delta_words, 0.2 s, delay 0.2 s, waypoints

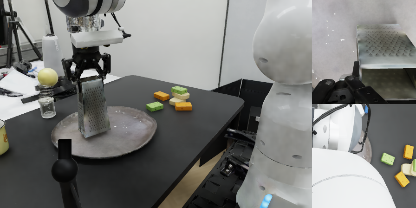R -201 257 714, 1 100 1, -81 1 -58, 69. Camera 427, 0 40 92, 100 -1 0

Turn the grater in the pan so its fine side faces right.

R right 14 away 10 tipnear 1 ccw 32 close 40
